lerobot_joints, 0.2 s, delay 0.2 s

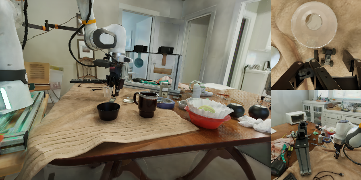R joints -1 12 4 -149 -3 160 -10, 431 34 19, -3 0 -100, -26 96 1, 46. Camera 195 -650 210, 46 86 -22, 89 -46 8
{"j1.pos": -0.6, "j2.pos": 12.1, "j3.pos": 4.2, "j4.pos": -149.0, "j5.pos": -2.7, "j6.pos": 159.8, "j7.pos": -9.6, "grip.pos": 54}

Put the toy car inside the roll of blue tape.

{"j1.pos": -0.5, "j2.pos": 13.3, "j3.pos": 3.6, "j4.pos": -149.0, "j5.pos": -3.5, "j6.pos": 162.2, "j7.pos": -9.0, "grip.pos": 54}
